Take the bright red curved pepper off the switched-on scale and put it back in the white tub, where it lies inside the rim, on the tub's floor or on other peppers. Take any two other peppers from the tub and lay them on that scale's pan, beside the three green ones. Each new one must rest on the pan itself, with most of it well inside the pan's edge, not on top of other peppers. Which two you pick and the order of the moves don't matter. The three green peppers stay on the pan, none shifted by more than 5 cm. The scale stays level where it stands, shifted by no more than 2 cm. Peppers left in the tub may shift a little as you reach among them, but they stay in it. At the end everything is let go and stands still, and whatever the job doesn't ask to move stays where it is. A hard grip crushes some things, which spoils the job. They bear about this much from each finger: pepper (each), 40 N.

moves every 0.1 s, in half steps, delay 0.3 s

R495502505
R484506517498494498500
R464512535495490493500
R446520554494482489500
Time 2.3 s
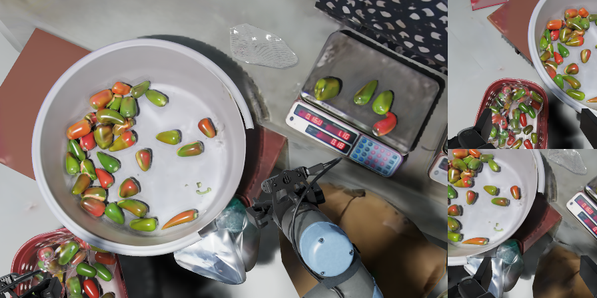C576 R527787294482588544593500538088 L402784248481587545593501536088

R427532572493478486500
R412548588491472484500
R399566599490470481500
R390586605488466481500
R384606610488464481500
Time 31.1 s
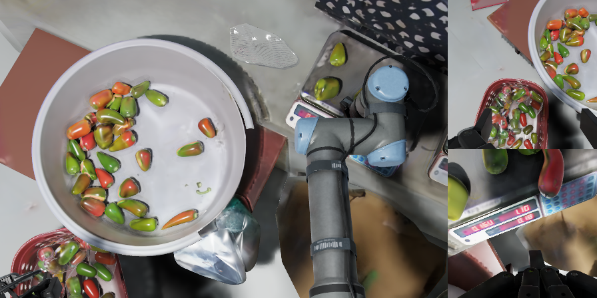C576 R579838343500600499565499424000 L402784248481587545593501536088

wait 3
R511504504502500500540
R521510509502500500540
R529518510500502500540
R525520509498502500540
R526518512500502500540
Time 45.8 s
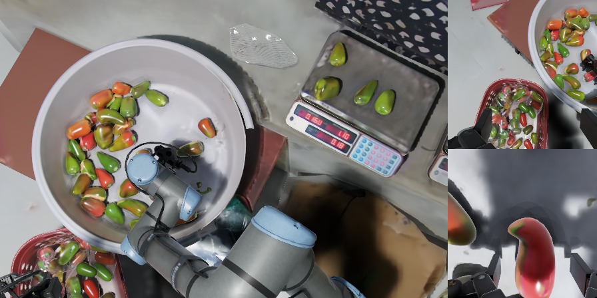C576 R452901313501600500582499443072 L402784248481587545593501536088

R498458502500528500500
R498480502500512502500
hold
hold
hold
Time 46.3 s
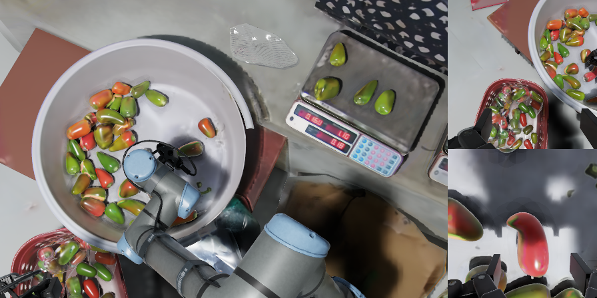C576 R452892314500600500573499432072 L402784248481587545593501536088

hold
R522498541500520500500
R579500629500562500500
R641504704500600500500
R646508687500594500500
R583506598500552498500
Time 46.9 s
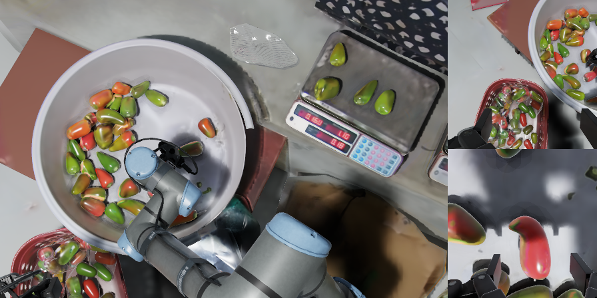C576 R456892322500600500564500423072 L402784248481587545593501536088

R523504525500514498500
hold
hold
hold
R501524496
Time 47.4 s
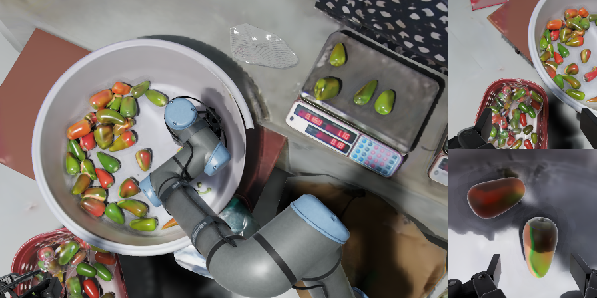C576 R475893345500600500528500404072 L402784248481587545593501536088

R500562490
R501578484
R503552488
R501516496
hold
hold
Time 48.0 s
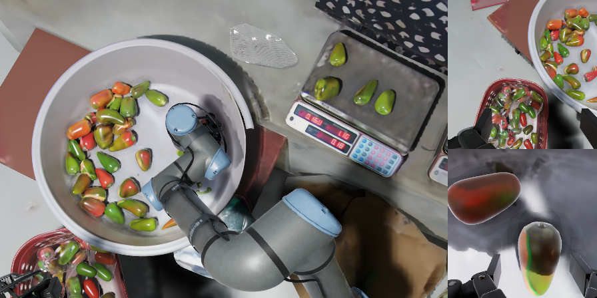C576 R475903343500600500528500404072 L402784248481587545593501536088

hold
R500500500500500500460
R500500500500500500460
R500500500500500500460
R500500500500500500460
R500500500500500500460
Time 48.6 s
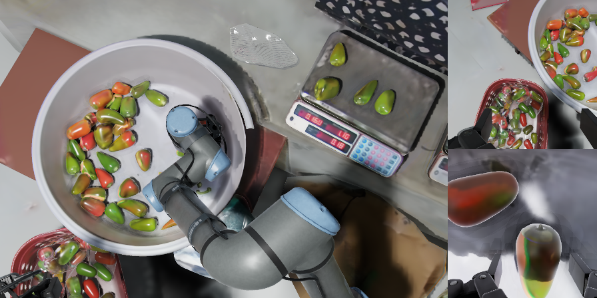C576 R475903343500600500528500404054 L402784248481587545593501536088

R500500500500500500460
R500500500500500500460
hold
hold
hold
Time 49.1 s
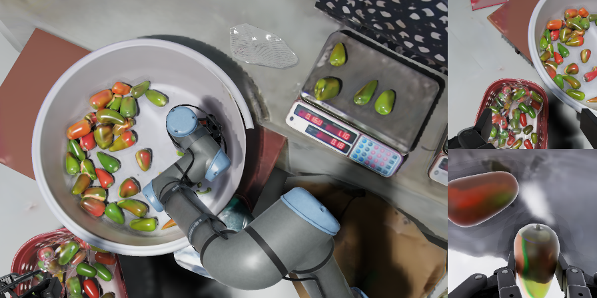C576 R475903343500600500528500404040 L402784248481587545593501536088

hold
R500476500
R500450500
R503406503500510502490
R505382503500518502490
R516368510500526502490
R526372512500526500490
R541376521502526500490
R548378523502526500490
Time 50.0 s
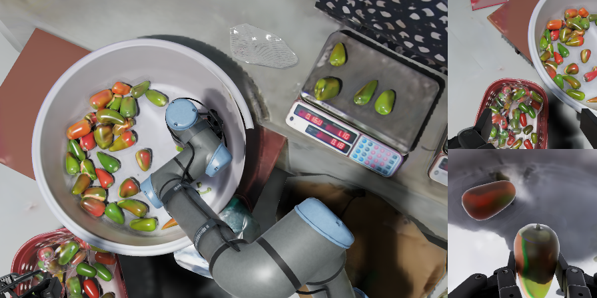C576 R476884343500600499519499402040 L402784248481587545593501536088

R561386529502526500490
R567390531500526500490
R576398535500524500490
R578400535500524500490
R552438523502516500490
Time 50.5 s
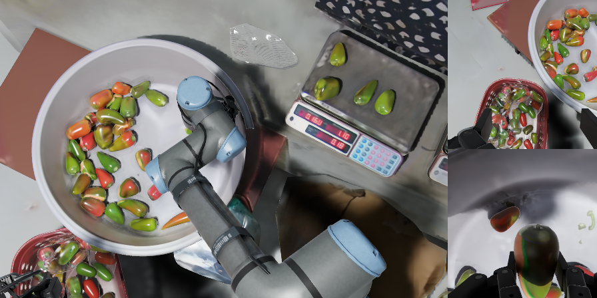C576 R489856350500600499496499400040 L402784248481587545593501536088

R523470509502508502490
hold
hold
hold
hold
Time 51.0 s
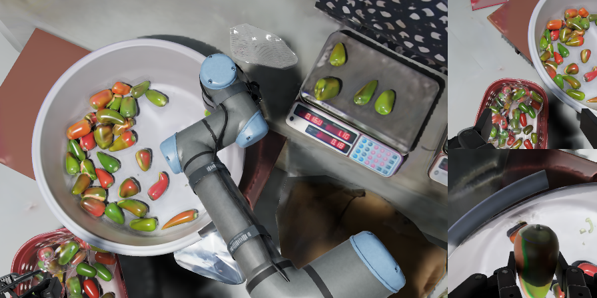C576 R498846353500600500487500401040 L402784248481587545593501536088

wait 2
R515500517500502500490
R560502564500510500490
R629506624500522500490
R705514669498534500490
R774524681498540498490
R694520615498526498490
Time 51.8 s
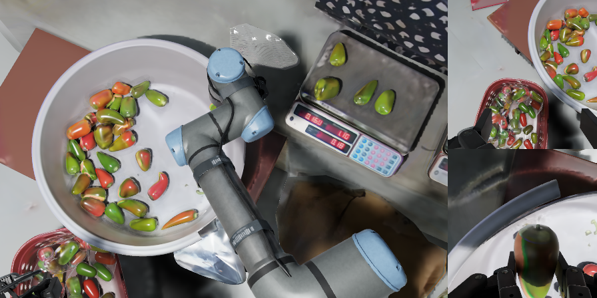C576 R512846367499600500479500402040 L402784248481587545593501536088

R719528596500526498490
R754534583500530500490
R728530571500528500490
R704532539498522500490
R684532521498520500490
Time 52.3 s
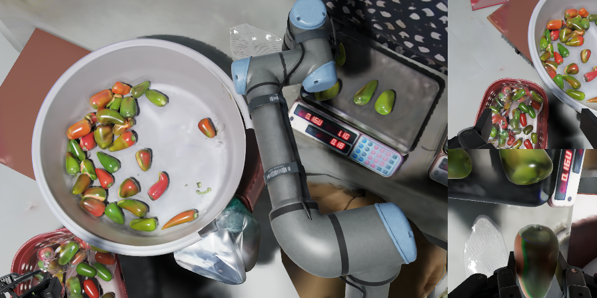C576 R562850394500600501457501410040 L402784248481587545593501536088

R692532519500520500490
R583518503500510500490
R520506500
hold
hold
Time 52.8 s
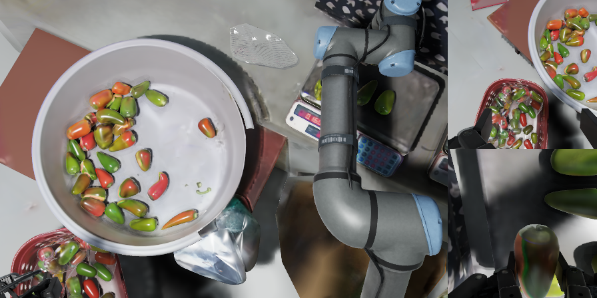C576 R601856399500600500444500417040 L402784248481587545593501536088

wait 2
R500534502
R500590502
R498614500
R498576498
R498524498
hold
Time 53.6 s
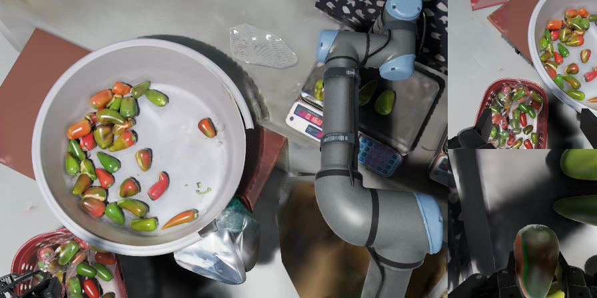C576 R601868400500600500444500417040 L402784248481587545593501536088

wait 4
R500502500
R500504500
R500506500
R500506500
R500506500
R500508500
R500510500
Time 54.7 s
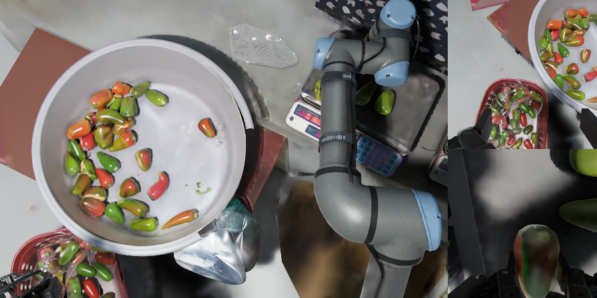C576 R601872400500600500444500417040 L402784248481587545593501536088

R500510500
R500508500
R500504500
hold
hold
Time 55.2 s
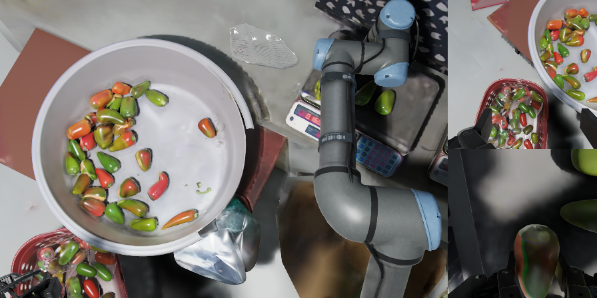C576 R601873400500600500444500417040 L402784248481587545593501536088

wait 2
R500498500500500500528
R500494500500500500528
R500490500500500500528
R500486500500500500520
R502470500500500500508
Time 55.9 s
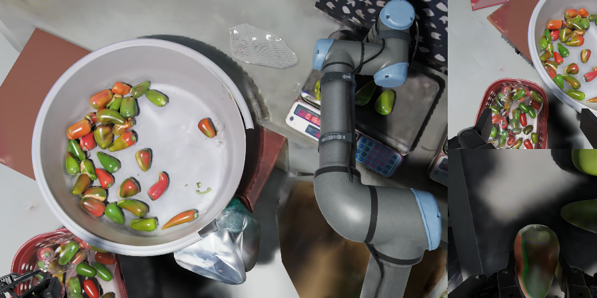C576 R601873399500600500444500417047 L402784248481587545593501536088

R502454502
R500414500
R500386498
R499364485
R497366475
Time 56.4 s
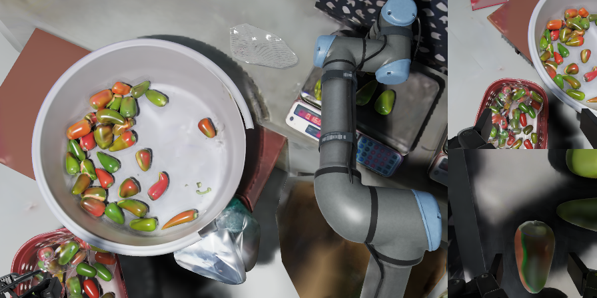C576 R601864399500600499444499417068 L402784248481587545593501536088

R497370458
R496374452
R497418465
R499464484
hold
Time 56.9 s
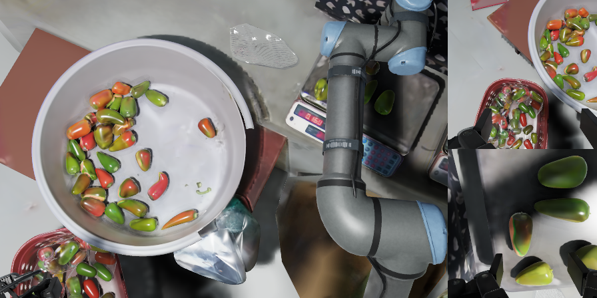C576 R600838393500600499444500417068 L402784248481587545593501536088

hold
hold
hold
hold
hold
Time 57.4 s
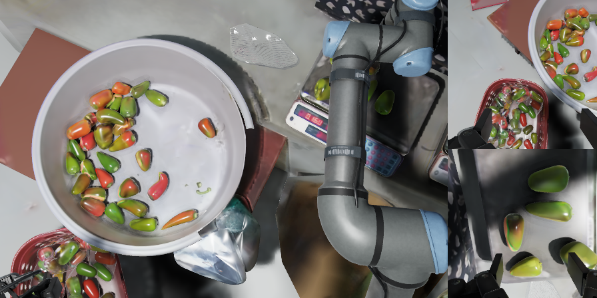C576 R600834391500600500444500417068 L402784248481587545593501536088

hold
hold
hold
hold
hold
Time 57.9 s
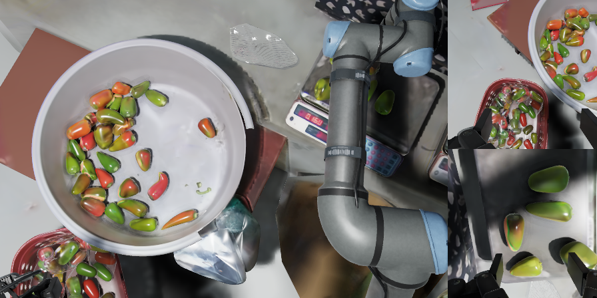C576 R600834391500600500444500417068 L402784248481587545593501536088

hold
hold
hold
hold
hold
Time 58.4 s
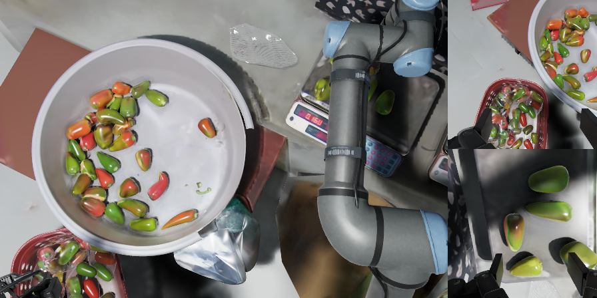C576 R600834391500600500444500417068 L402784248481587545593501536088

done
